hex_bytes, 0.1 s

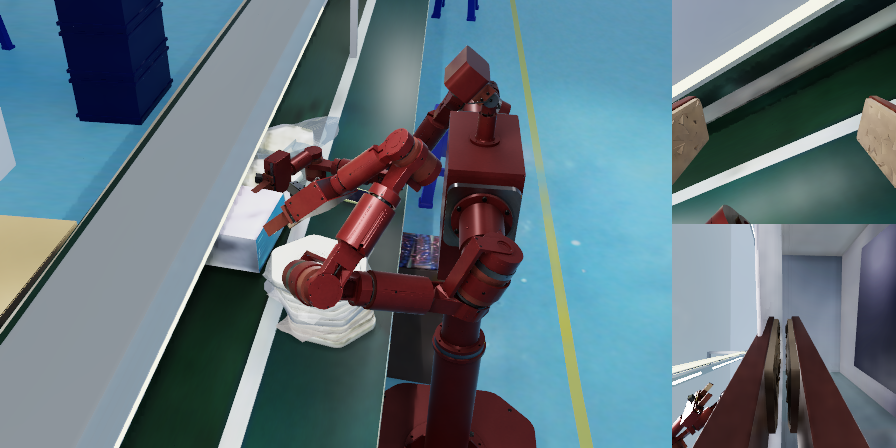R -231 1157 1852, -56 1 -83, 0 100 1, 2. L -103 815 1191, -75 66 9, 42 36 83, 74. Camera 1300, 0 56 83, 100 0 0

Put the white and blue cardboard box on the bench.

7FC8048037ED7F3803FFF800800800800800800007
